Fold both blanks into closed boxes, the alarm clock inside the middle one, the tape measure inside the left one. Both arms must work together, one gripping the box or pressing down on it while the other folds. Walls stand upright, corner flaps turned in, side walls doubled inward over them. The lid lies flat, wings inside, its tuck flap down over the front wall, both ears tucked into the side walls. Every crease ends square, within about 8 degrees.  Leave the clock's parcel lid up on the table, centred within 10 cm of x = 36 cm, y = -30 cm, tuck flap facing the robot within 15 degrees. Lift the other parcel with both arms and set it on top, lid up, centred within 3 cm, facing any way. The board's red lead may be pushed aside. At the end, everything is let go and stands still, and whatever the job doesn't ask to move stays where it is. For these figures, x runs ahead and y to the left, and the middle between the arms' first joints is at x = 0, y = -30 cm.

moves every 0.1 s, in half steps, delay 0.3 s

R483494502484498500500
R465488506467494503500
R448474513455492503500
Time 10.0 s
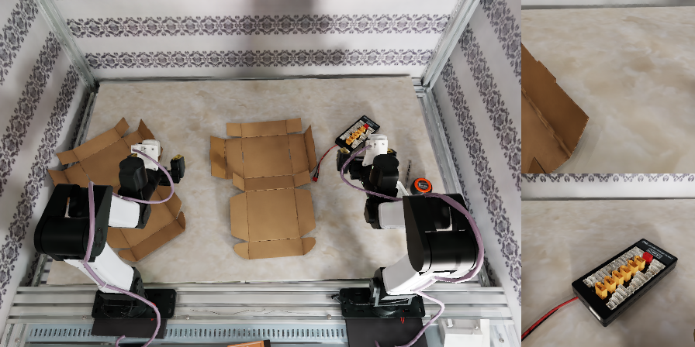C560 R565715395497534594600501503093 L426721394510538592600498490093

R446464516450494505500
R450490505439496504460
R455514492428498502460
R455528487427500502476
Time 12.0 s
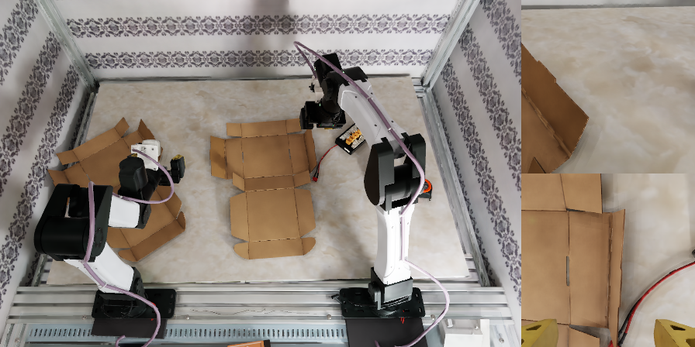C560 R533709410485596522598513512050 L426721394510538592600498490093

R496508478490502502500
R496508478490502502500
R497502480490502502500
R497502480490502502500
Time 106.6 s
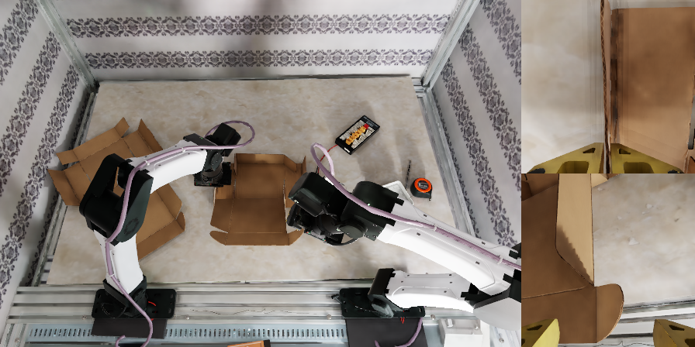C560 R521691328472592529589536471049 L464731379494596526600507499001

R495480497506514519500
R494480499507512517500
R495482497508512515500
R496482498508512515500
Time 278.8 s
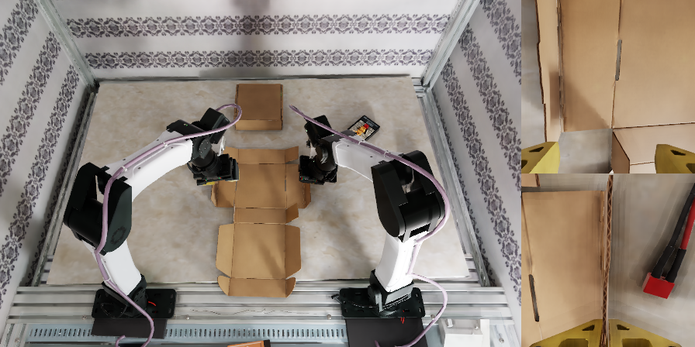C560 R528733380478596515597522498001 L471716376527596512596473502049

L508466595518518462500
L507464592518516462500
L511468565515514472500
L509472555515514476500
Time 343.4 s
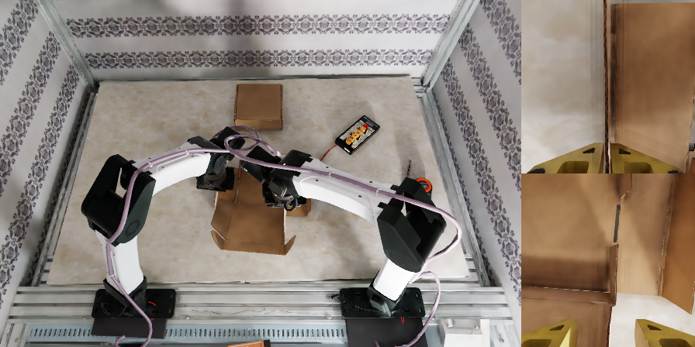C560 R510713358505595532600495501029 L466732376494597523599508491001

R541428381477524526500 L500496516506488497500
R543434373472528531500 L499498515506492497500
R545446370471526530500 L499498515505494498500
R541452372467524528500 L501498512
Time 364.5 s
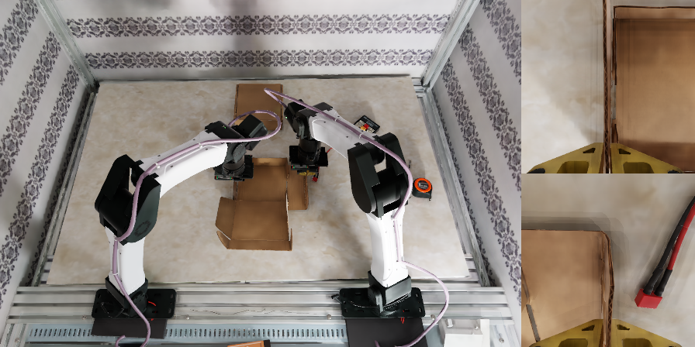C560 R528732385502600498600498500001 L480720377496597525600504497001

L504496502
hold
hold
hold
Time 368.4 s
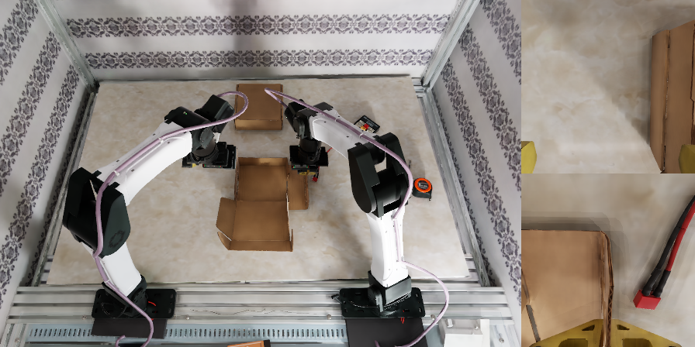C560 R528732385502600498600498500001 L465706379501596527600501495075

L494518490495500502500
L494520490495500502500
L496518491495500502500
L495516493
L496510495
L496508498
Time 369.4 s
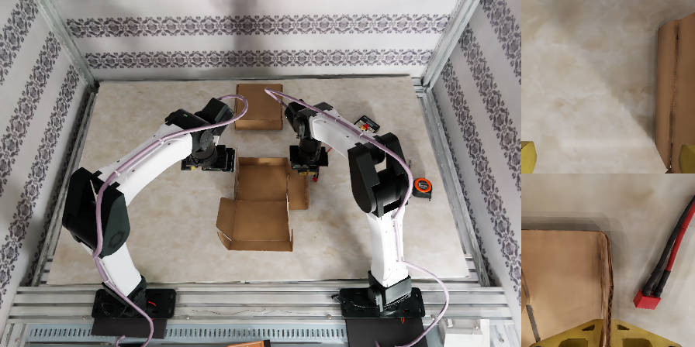C560 R528732385502600498600498500001 L465707377500597526600502495075

L495558497
L509566496499502502500
L530554503
L553532510508502498500
L562532508507502499500
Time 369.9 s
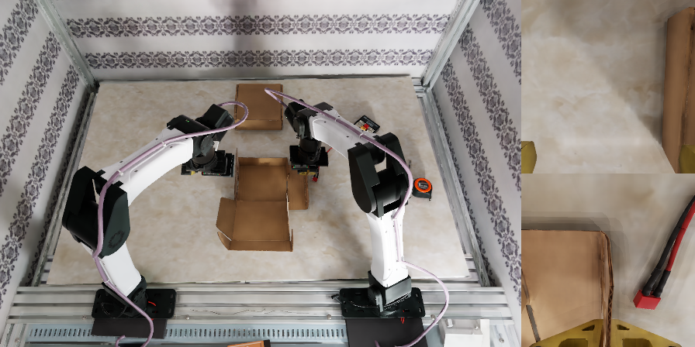C560 R528732385502600498600498500001 L463714376498597524600503495075

L558538502506498501500
L550542504507494504500
L542546507509492505500
L536552505511492506500
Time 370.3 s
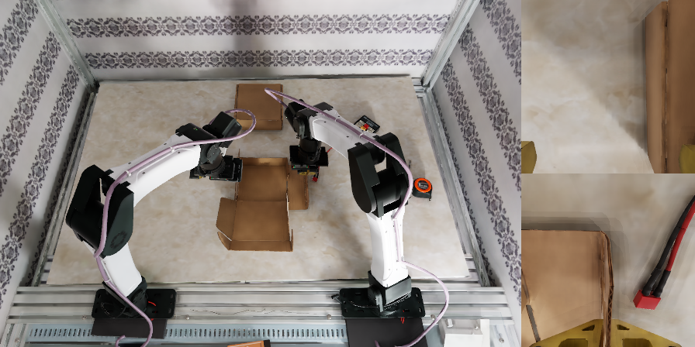C560 R528732385502600498600498500001 L470717376502596527600500491075

L528560503513490505500
L522564505515490506500
L514564508516492504500
L510560512514492503500
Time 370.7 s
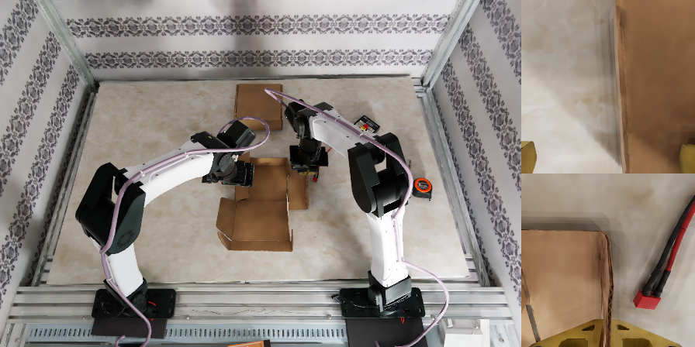C560 R528732385502600498600498500001 L477722375503595532600500491075

L505550512512492502500
L502558510509492505500
L502564510506492506500
L500568509505492507500
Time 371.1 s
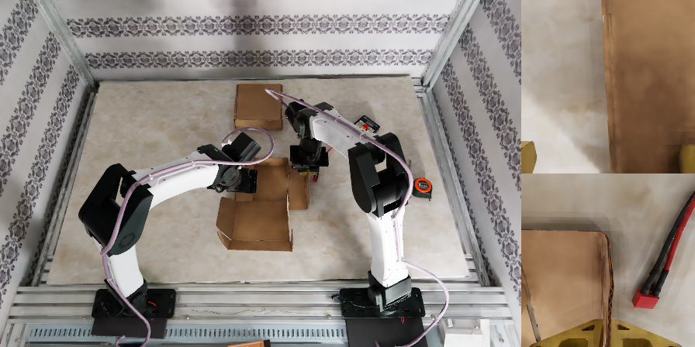C560 R528732385502600498600498499001 L479726375504593537600500491075

R496500500 L496572507502492508500
L492564502499492511500
L499532506502494505500
L502516508505494503500
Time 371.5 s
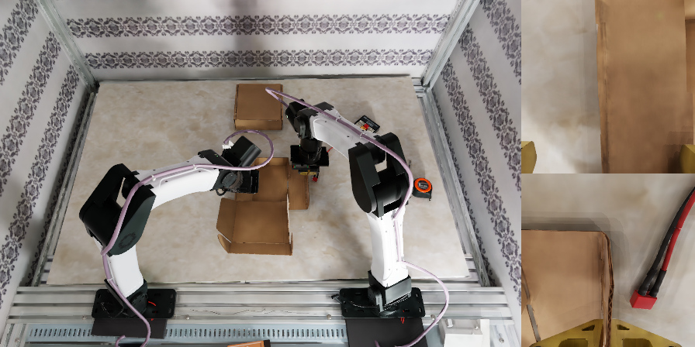C560 R529732385502600498600498499001 L479732376503592540600500492075

L500516504503494504460
L498518504502494505460
L497518501502494505460
L497518501501494507463
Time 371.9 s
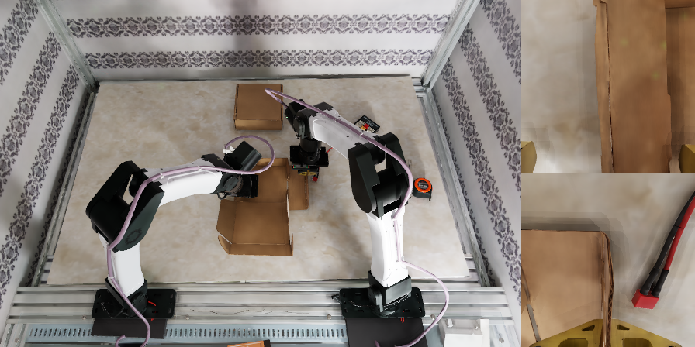C560 R528732385502600498600498500001 L479733377504591540600500492066

L496518500501494507473
L496518500499494506493
L497518496497502505495
L499516497496504507500
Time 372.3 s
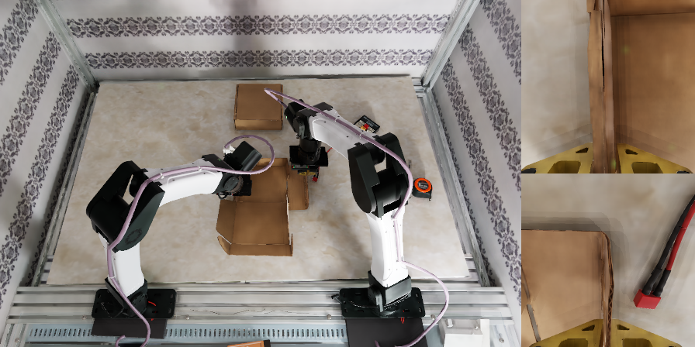C560 R528732385502600498600498500001 L480733377503591542600499494006

L499516497496504507500
L496514498497504505496
L495512502499502506496
L496512500499502506496
L496512500499502506496
L496512500499502506496
L496512500497502505496
L496512500497502505496
L496512500499504506496
L496512500497504505496
L496512500497504505496
R496482500500500484499 L496512500497504505496
R492464498500502466499 L496512500497504505496
R486456497499502459499 L496512500497504505496
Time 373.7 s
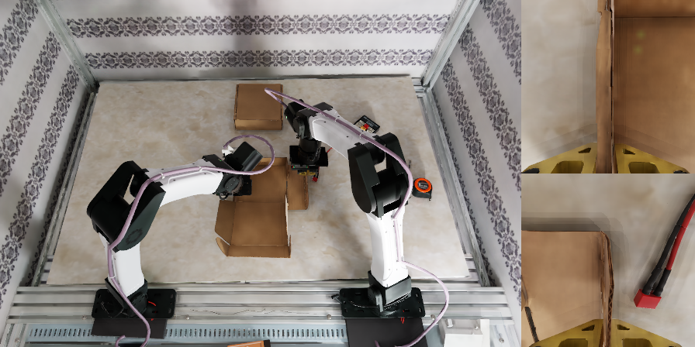C560 R528732385502600498600498499001 L479733377502591542600499497005

R483460493500504457499 L496512498497506505496
R485468490498504465499 L499512497495506504496
R482472491498504474499 L499512497495506504496
R478474490498504490499 L499512497495506504496
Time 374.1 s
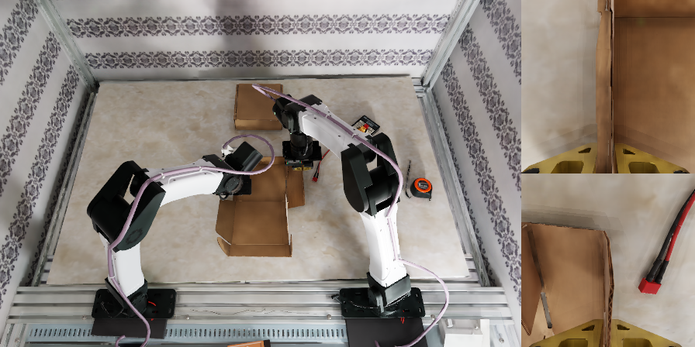C560 R524726386512599499599488501001 L479733378501590543600500498005

R473476490499504502499 L499512497495506504496
R478480490498506517499 L500514496495506504496
R475482491497506528499 L498514495495506504496
R472484492497506535499 L498514495495506504496
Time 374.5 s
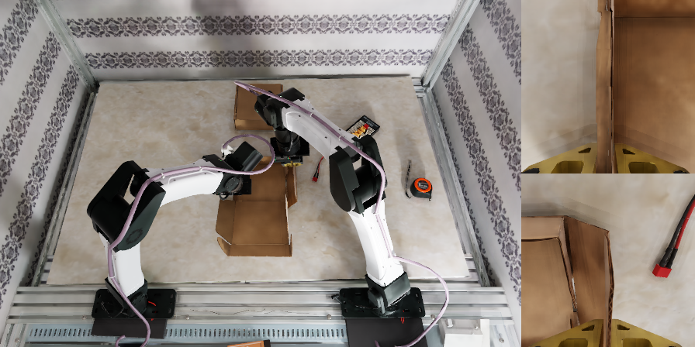C560 R518721386518598500598482501001 L479733378501590544600500499005

R468484492498506542499 L498514495495506504496
R485484490499504527499 L498514495495506504496
R498486490498504512499 L497514494495506504496
R500486491497504505499 L497514494495506504496
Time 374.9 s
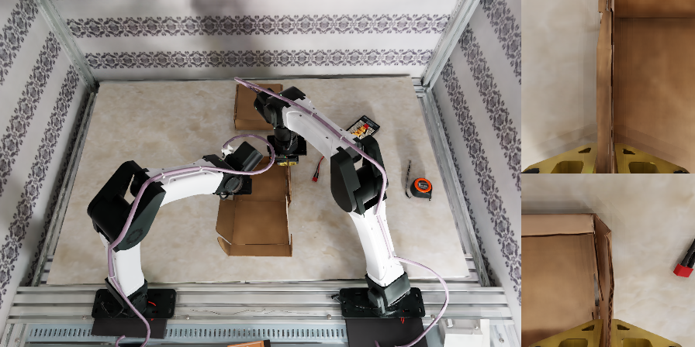C560 R514721386506600499600494500001 L479733378501590544600500498005

R500486491498504504499 L497514494495506504496
R500486491498504504523 L497514494495506504496
R502486492498504504523 L497514494495506504496
R504486493498506504516 L497514494494506503496
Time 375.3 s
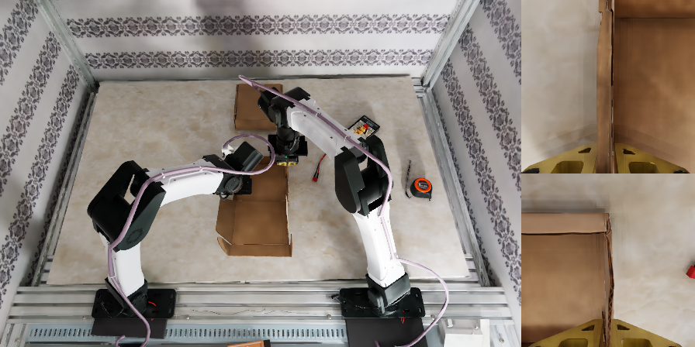C560 R513721386503600499600497500001 L479733378501590544600500498005

R504486493498506504500 L497514494494504503496
R504486493499506502500 L497514494494504503496
R506488494 L497514494494502503496
R505454496502506501516 L495514493494502503496
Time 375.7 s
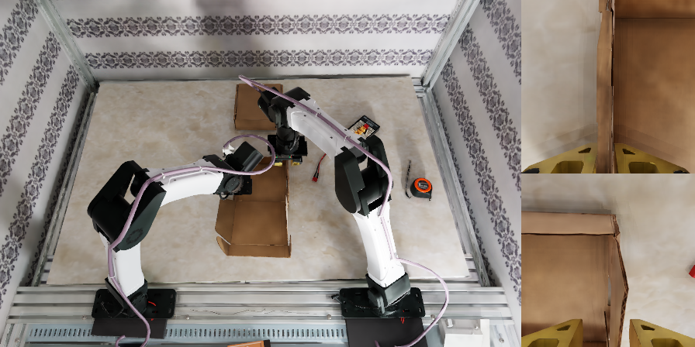C560 R513721386502600499600498501023 L479733378501590544600500497005

R504424497502506501516 L495512493494502503496
R513414500502504501540 L495512493494502503496
R528418499502504501537 L495512493494502503496
R556462489495504497521 L495514493494502503496
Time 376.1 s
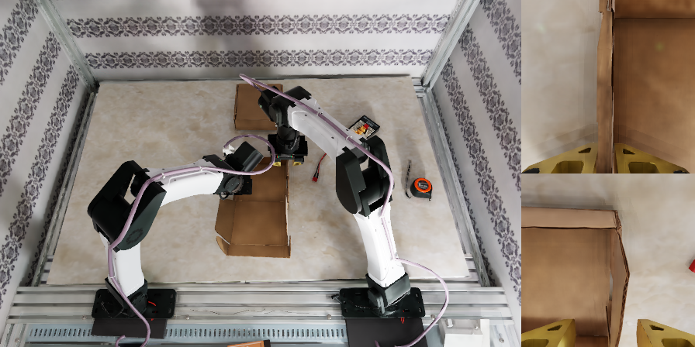C560 R513716386501600499600499501039 L479733378501590544600500496005

R568492487493502496500 L495514493494502503496
R566512490494500494500 L495512493494502503496
R545518492496496495500 L495512493494502503496
R531514501 L495512493494502503496
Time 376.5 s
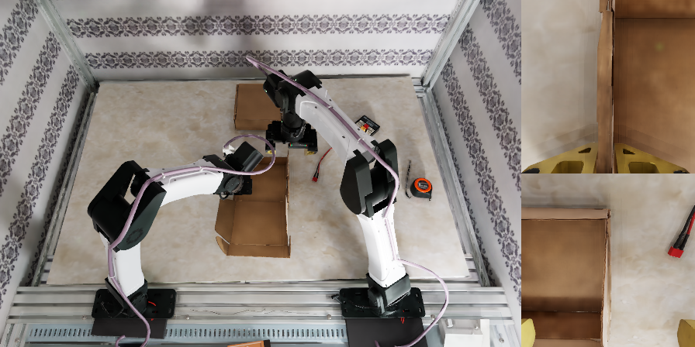C560 R516706386499600501600501498075 L479733378501590544600500496005

R526510507 L495512493494502503496
R527506510 L495512493494502503496
R525506513 L495512493494502503496
R522506514 L495512493494502503496
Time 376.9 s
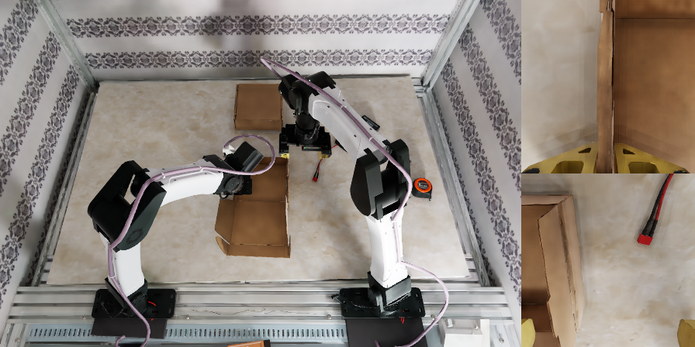C560 R525707383501600496600499498075 L479733378501590544600500496005

R520508513 L495512493494502503496
R518508512 L495512493494502503496
R510508512 L495512493494502503496
R501508514 L495512493494502503496
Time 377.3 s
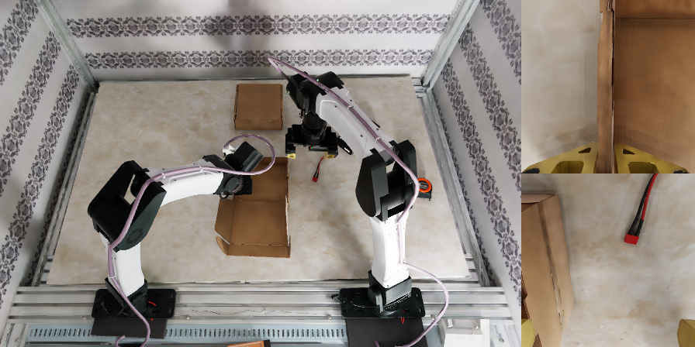C560 R528707383501600497600499498075 L479733378501590544600500496005

R497508514 L495512493494502503496
R497508514 L495512493494502503496
R498508512 L495512493494502503496
R498508512 L495512493494502503496
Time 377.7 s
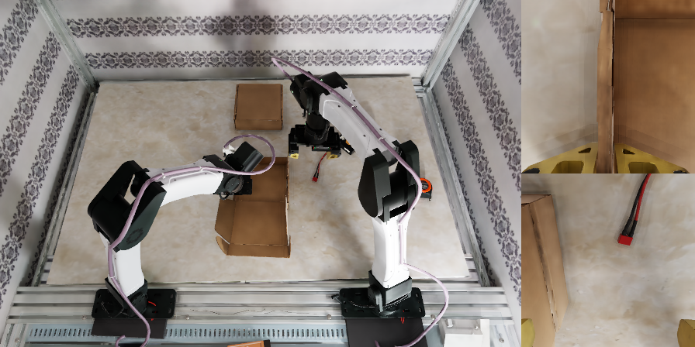C560 R530707383501600497600499498075 L479733378501590544600500496005

R497508514 L495512493494502503496
R498508512 L495512493494502503496
R498508512 L495512493494502503496
R500508509 L495512493494502503496
R500508504 L495512493494502503496
R502508501 L495512493494502503496
R503508499 L495512493494502503496
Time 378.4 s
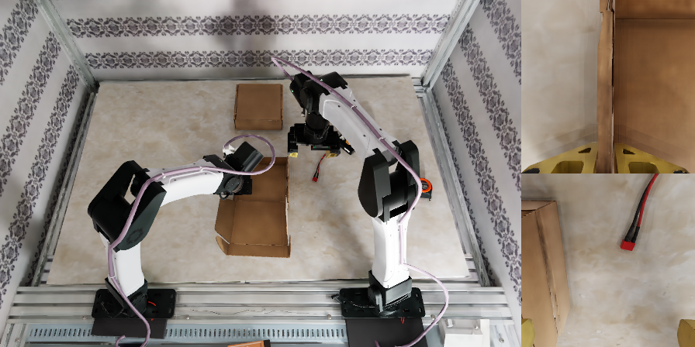C560 R529707385500600499600500499075 L479733378502590544600500496005

R504506497 L495512493494502503496
R503506499 L495512493494502503496
R503506499 L495512493494502503496
R503504499 L495512493494502503496
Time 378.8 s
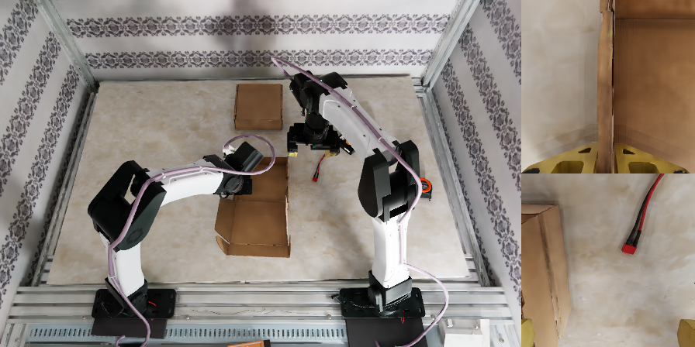C560 R529707385500600500600500499075 L479733378502590544600500496005

R503504499 L495512493494502503496
R503504499 L495512493494502503496
R501504498 L495512493494502503496
R501504498 L495512493494502503496
R501504498 L495512493494502503496
R503504499 L495512493494502503496
R501504498 L495512493494502503496
R501504498 L495512493494502503496
R503504499 L495512493494502503496
R503504499 L495512493494502503496
L495512493494502503496
L495512493494502503496
L495512493494502503496
R506528497 L495512493494502503496
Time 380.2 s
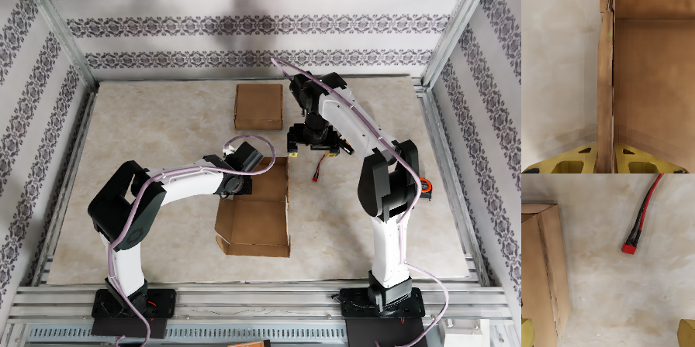C560 R529708385500600499600500499075 L479733378502590544600500496005

R511556492 L495512493494502503496
R496562495 L495512493494502503496
R472544510507498504500 L495512493494502503496
R446516528514498508500 L495512493494502503496
R436510527514498508500 L495512493494502503496
R428510520511498506500 L495512493494502503496
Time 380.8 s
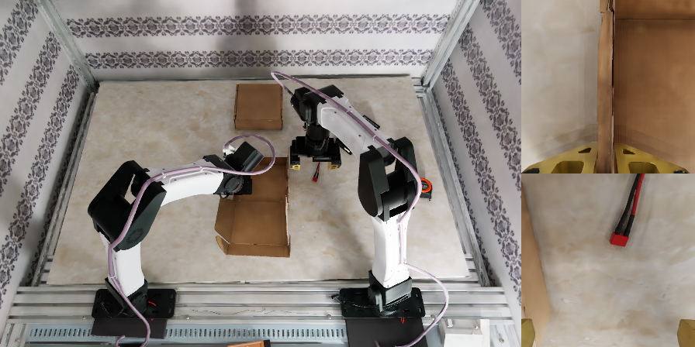C560 R531718381503600492600497499075 L479733378502590544600500496005

R426506519512500507500 L495512493494502503496
R432508520512502507500 L495512493494502503496
R440514520511504506500 L495512493494502503496
R448524517509504505500 L495512493494502503496
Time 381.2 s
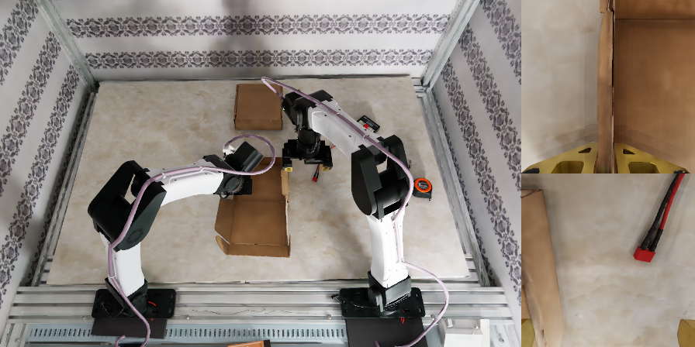C560 R524722382503600494600497501075 L479733378502590544600500496005

R454532514509504505500 L495512493494502503496
R461536513509504505500 L495512493494502503496
R469542511509504505500 L495512493494502503496
R477550508507502504500 L495512493494502503496
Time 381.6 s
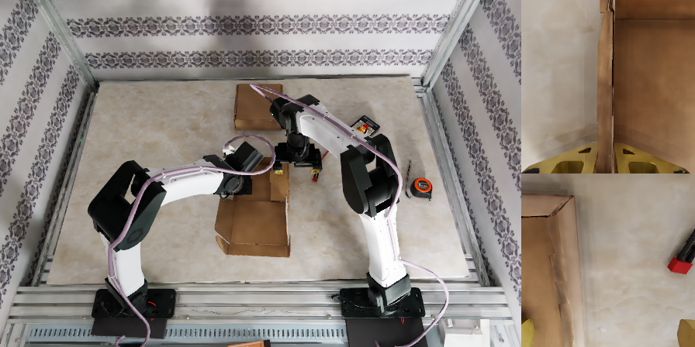C560 R520726383503600494600497501075 L479733378502590544600500496005

R480552508507502504500 L495512493494502503496
R479534509506502506500 L495512493494502503496
R478514511506502506500 L495512493494502503496
R478500511506502506460 L495512493494502503526
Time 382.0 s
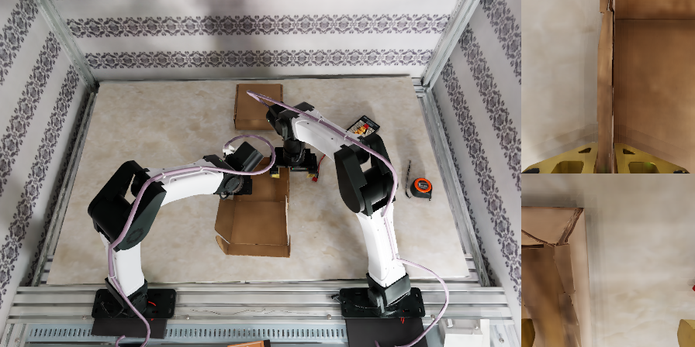C560 R518733383503600495600497500075 L479733378502590544600500496005

R479496509506502506460 L495512493494502503526
R480496508506502506460 L495510493494502503519
R480496508507502504463 L498496495
R482496504505500503473 L500490496
